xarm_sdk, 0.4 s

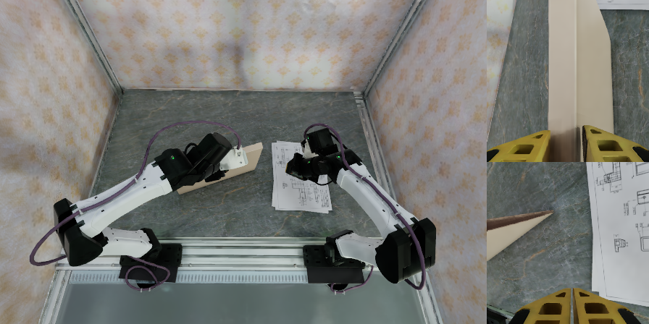R 248 -156 154, 31 44 -84, -12 -86 -49, 0. L 246 70 241, 62 -26 -74, -78 -28 -56, 20. Camera -165 10 949, 49 -1 -87, 1 -100 1
right.set_servo_cartesian([248.3, -155.8, 153.6, -149.8, -12.3, -14.7])
right.set_gripper_position(0)
left.set_servo_cartesian([246.0, 70.2, 240.9, -142.7, -22.1, -86.3])
left.set_gripper_position(185)

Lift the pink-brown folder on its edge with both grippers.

right.set_servo_cartesian([224.4, -126.0, 146.9, -150.0, -13.5, -9.2])
left.set_servo_cartesian([247.6, 68.4, 240.5, -142.1, -22.5, -86.8])
left.set_gripper_position(69)
